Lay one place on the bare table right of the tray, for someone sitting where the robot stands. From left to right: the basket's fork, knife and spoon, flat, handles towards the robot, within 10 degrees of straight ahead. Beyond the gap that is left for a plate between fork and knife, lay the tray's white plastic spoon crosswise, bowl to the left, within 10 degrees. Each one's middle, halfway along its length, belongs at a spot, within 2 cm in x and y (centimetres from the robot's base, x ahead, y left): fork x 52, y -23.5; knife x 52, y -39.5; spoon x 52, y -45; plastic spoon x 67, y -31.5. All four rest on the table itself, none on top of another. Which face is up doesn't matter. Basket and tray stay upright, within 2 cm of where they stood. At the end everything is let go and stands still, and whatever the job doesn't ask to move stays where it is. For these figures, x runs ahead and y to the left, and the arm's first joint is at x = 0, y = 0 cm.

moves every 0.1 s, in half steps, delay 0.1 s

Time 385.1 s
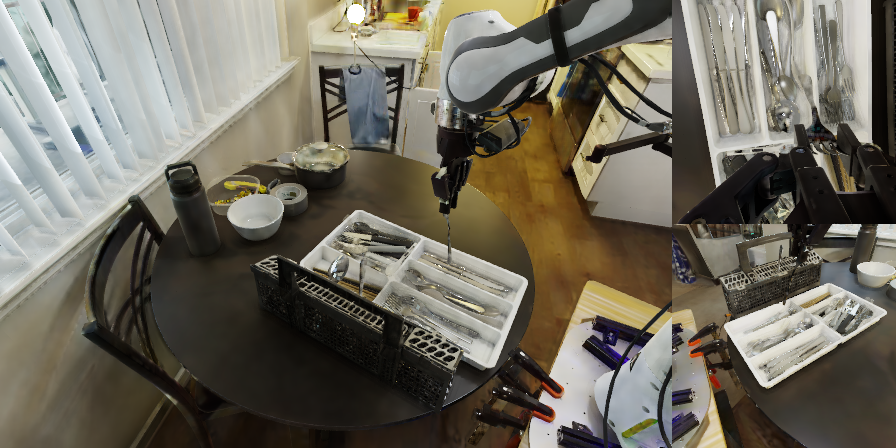C541 R554625401504598482435489425026e620510327

R552534577493494485490
R553534576493494485490
R553534576491494484490
R553534576491494484490
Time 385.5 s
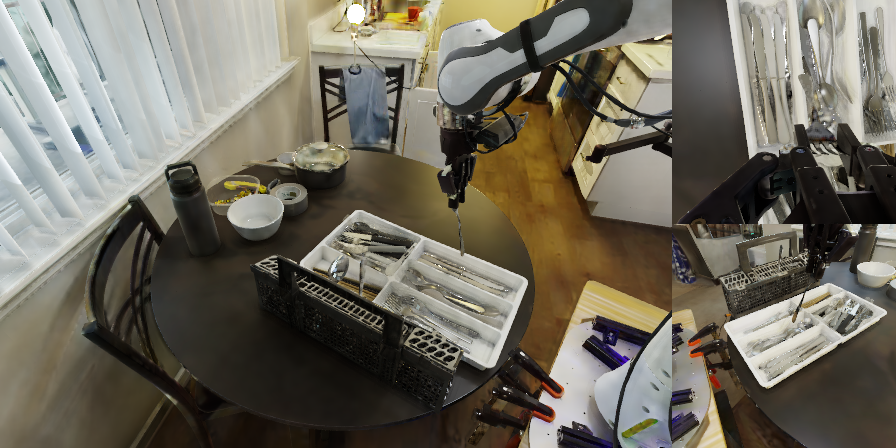C541 R562630412513597481434494425026e614512335

R553534576491494484490
R550534577491494484490
R549536574490494486490
R545540573490494486490
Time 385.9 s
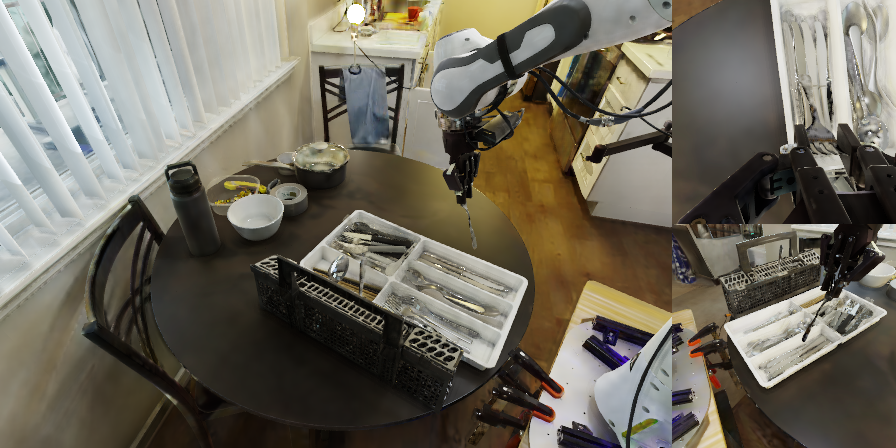C541 R571635423522595479434499425026e608516344

R537550565491494490490
R529560558492494493490
R519574546493494495490
R510584540494494500490
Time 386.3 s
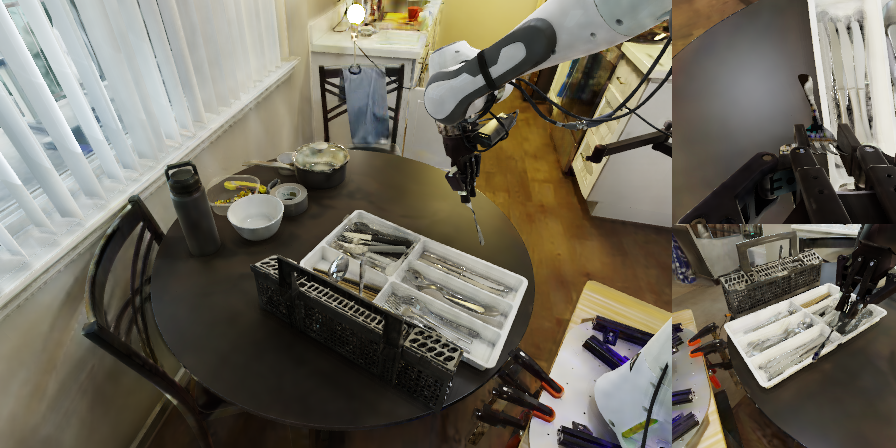C541 R577642432528593477434502425026e602521352

R496588539495494502490
R487588540496494505490
R468574546498496506490
R451560550497496507490
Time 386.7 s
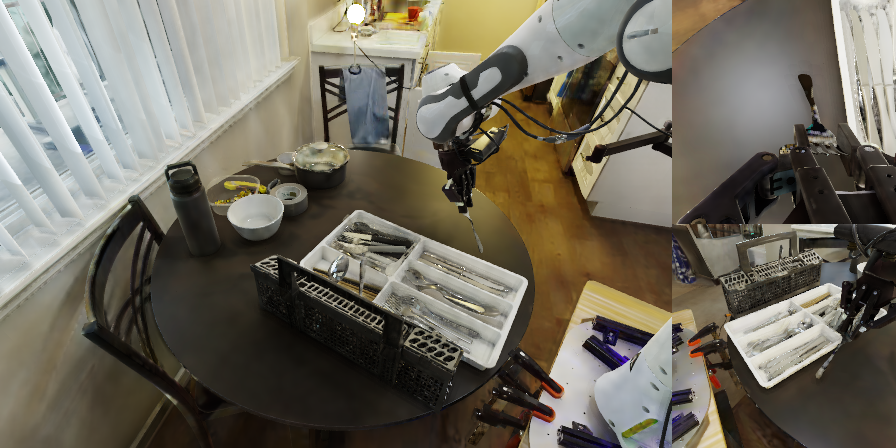C541 R579654437532592476434503425026e597527360

R437550553498498510490
R427548551498498512490
R425554551496498511490
R425562551494500511490
